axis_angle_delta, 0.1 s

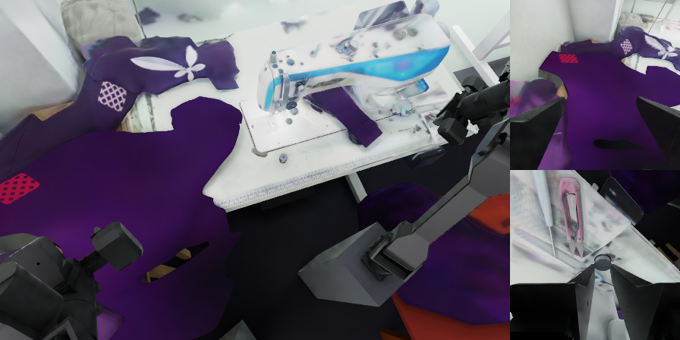R 166 -608 56, 33 7 -94, -31 95 -4, 17. L 351 229 277, 77 -1 -63, -1 -100 0, 86. Camera 135 42 755, 29 -23 -93, -62 -79 0

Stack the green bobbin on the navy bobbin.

right position: 1.6 5.3 0.1; rotation: -0.03 0.28 -0.96 4.7; gripper: 1.3
left position: 0.0 0.0 0.0; rotation: 0.16 -0.21 -0.96 0.1
